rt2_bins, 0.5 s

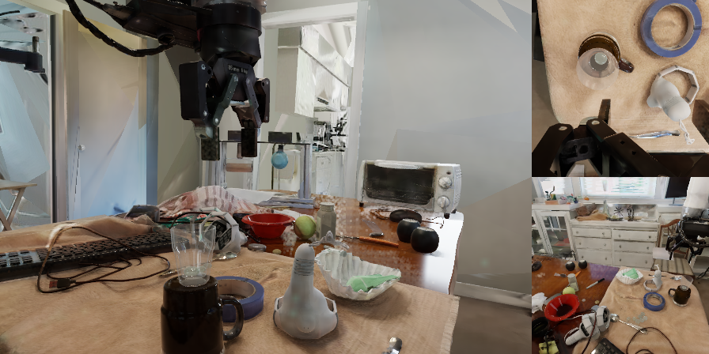R 419 -33 245, 4 -1 -100, 97 26 4, 70. Camera 159 -368 262, 69 72 -10, 73 -69 4

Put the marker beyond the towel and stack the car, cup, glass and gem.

0 129 128 128 128 129 127 43
